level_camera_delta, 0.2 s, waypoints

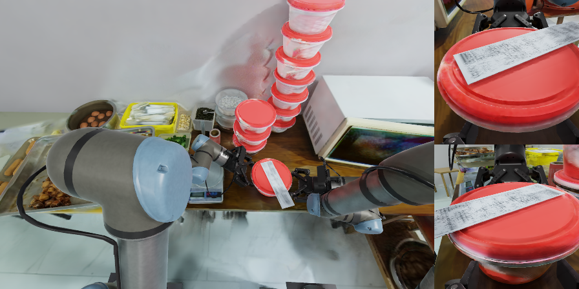R 281 734 335, -88 39 25, 28 0 96, 88. L 161 732 369, 81 54 -24, -28 0 -96, 88. Camera 767, -2 80 61, 100 2 0

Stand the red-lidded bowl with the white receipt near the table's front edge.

R500502501500500500500 L500502501501500500500
